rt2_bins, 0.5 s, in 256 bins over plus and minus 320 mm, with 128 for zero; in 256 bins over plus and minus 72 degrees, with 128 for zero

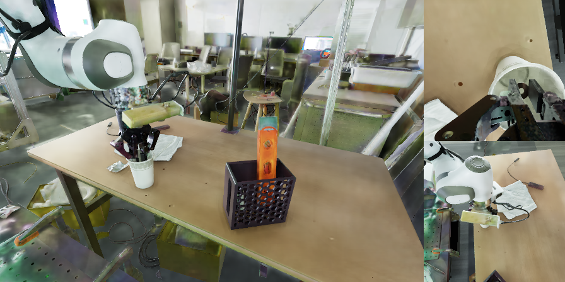R 403 42 75, -1 -4 -100, -97 23 0, 19. Camera 65 -371 401, 78 43 -45, 50 -87 2

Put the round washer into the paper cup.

0 128 128 128 128 128 128 254
